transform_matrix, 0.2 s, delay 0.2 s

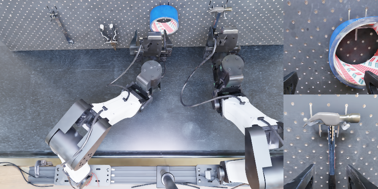R 453 -215 186, 100 0 -7, 0 -100 0, 41. L 450 0 181, 100 0 -4, 0 -100 -4, 88. Camera 55 -9 872, 26 5 -96, 0 -100 -6
right matrix: 0.069 -0.004 0.998 0.453 0.004 -1.000 -0.004 -0.215 0.998 0.005 -0.069 0.186; gripper: 0.041
left matrix: 0.039 0.000 0.999 0.450 -0.043 -0.999 0.001 0.000 0.998 -0.043 -0.039 0.181; gripper: 0.088

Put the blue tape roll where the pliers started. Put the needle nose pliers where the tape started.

right matrix: 0.114 0.000 0.994 0.423 0.005 -1.000 0.000 -0.159 0.994 0.005 -0.114 0.202; gripper: 0.042
left matrix: 0.026 -0.004 1.000 0.418 -0.014 -1.000 -0.004 0.039 1.000 -0.013 -0.026 0.186; gripper: 0.089
